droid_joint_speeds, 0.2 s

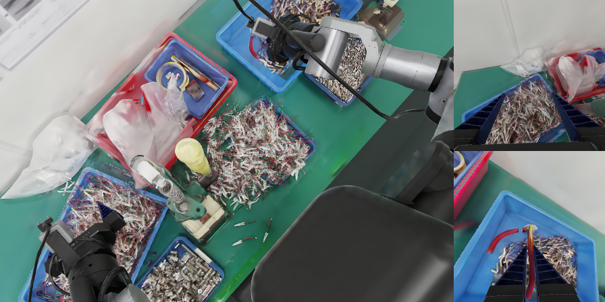R joints -11 -61 19 -98 -30 46 -83, 454 -441 79, 66 -10 -74, 31 -86 40, 15. L joints -7 10 6 -138 14 85 93, 431 220 216, 78 -12 -61, -17 -99 -2, 103. Camera 197 8 1007, 13 -14 -98, -74 -67 0

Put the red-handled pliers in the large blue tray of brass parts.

[0.04, 0.19, -0.01, 0.18, 0.25, -0.13, 0.07, 1.00, 0.00, 0.00, 0.00, 0.00, 0.00, 0.00, 0.00, 0.00]
